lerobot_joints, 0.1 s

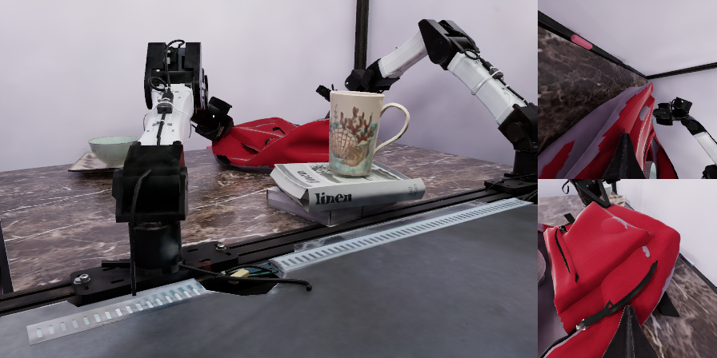R joints 1 142 114 -33 -54 -58, 560 -280 58, 30 80 -51, 94 -34 1, 0. L joints -28 159 138 -5 31 -57, 595 -1 83, 45 -81 -38, -10 -47 87, 0. Camera -552 563 269, 83 -49 -25, -51 -86 -1
{"right_j1.pos": 1.3, "right_j2.pos": 142.5, "right_j3.pos": 114.2, "right_j4.pos": -33.3, "right_j5.pos": -54.1, "right_j6.pos": -57.8, "right_grip.pos": 0, "left_j1.pos": -27.5, "left_j2.pos": 158.6, "left_j3.pos": 137.7, "left_j4.pos": -5.5, "left_j5.pos": 30.7, "left_j6.pos": -57.0, "left_grip.pos": 0}

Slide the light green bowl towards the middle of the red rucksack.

{"right_j1.pos": 3.1, "right_j2.pos": 142.3, "right_j3.pos": 113.8, "right_j4.pos": -30.9, "right_j5.pos": -52.2, "right_j6.pos": -55.5, "right_grip.pos": 0, "left_j1.pos": -27.4, "left_j2.pos": 159.3, "left_j3.pos": 137.8, "left_j4.pos": -5.1, "left_j5.pos": 31.1, "left_j6.pos": -56.6, "left_grip.pos": 0}
